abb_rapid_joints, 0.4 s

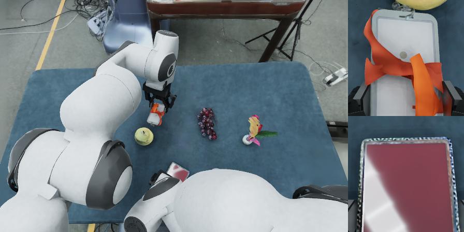R joints 14 18 30 -151 -86 143 109, 308 -14 17, 43 -26 -87, -51 -86 0, 82. L joints -16 52 -3 -71 3 100 135, 612 53 63, -38 14 -91, 35 94 0, 54. Camera 226 -27 851, 40 1 -91, 2 -100 -1
T_ROB_R: MoveAbsJ [13.8,18.1,29.8,-150.9,-86.1,142.7,109.0], vmax, fine, tool0;
T_ROB_R: g_MoveTo 81.8;
T_ROB_L: MoveAbsJ [-16.3,52.4,-2.9,-71.4,3.3,99.9,135.5], vmax, fine, tool0;
T_ROB_L: g_MoveTo 54.3;

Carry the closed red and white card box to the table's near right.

T_ROB_R: MoveAbsJ [12.6,4.8,32.6,-155.5,-70.8,146.5,95.4], vmax, fine, tool0;
T_ROB_R: g_MoveTo 68.0;
T_ROB_L: g_MoveTo 38.2;
